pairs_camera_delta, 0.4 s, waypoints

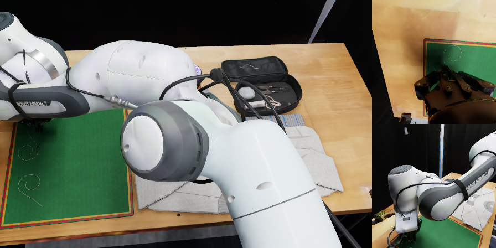R -390 6 994, -8 58 81, 98 -11 18, 6. Camera 856, 8 -58 -81

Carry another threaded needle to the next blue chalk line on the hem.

position x=+1 y=-12 z=-17 rotation rx=+0.3 ry=+1.5 rz=+1.7 grip=-6
